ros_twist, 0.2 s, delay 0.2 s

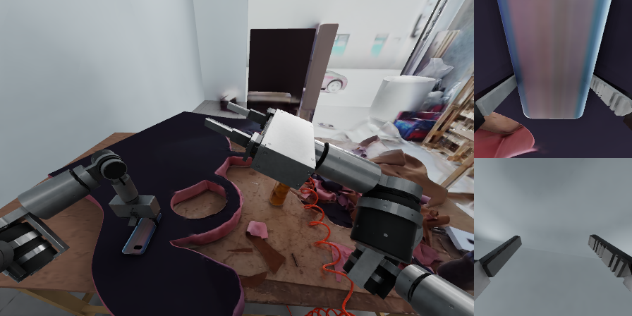R 343 20 616, 33 90 29, -94 34 0, 78. L 458 369 115, 0 -1 -100, 5 100 -1, 78. Base. Camera 74 0 716, 82 0 -58, -1 -100 0

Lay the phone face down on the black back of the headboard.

right_twist: {linear: {x: 0.000, y: 0.000, z: 0.000}, angular: {x: 0.00, y: 0.00, z: 0.00}}
right_gripper: {position: 0.078}
left_twist: {linear: {x: 0.000, y: 0.001, z: -0.008}, angular: {x: 0.00, y: 0.00, z: 0.00}}
left_gripper: {position: 0.059}
cmd_vel: {linear: {x: 0.000, y: 0.000}, angular: {z: 0.00}}
